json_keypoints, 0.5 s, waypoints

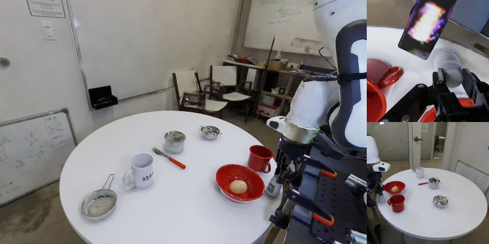R 249 -48 79, 0 0 -100, -44 90 0, 29. Camera 231 523 510, 55 -70 -47, -77 -64 6
{"arm": {"points": [249.3, -47.6, 198.8, 260.1, -69.7, 78.8, 238.2, -25.6, 78.8]}}

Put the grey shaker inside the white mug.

{"arm": {"points": [298.7, -55.1, 310.1, 303.3, -63.7, 190.0, 294.4, -45.7, 190.1]}}
